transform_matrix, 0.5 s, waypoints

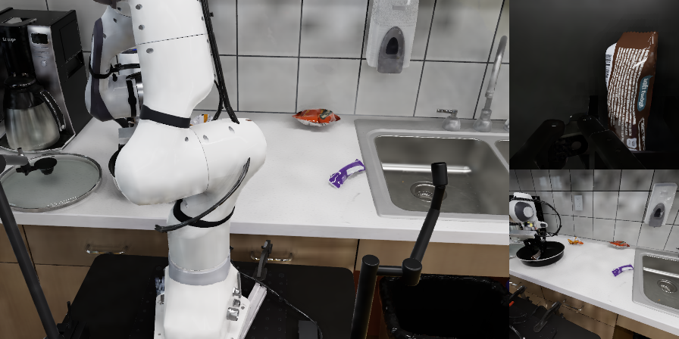R 444 216 210, 0 0 -100, -28 96 0, 56. Camera -715 -143 950, 85 5 -52, 7 -100 1
matrix: -0.960 -0.280 -0.003 0.444 -0.280 0.960 0.000 0.216 0.003 0.001 -1.000 0.210; gripper: 0.056

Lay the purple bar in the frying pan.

matrix: -0.961 -0.275 -0.007 0.442 -0.275 0.961 -0.002 0.211 0.007 0.000 -1.000 0.278
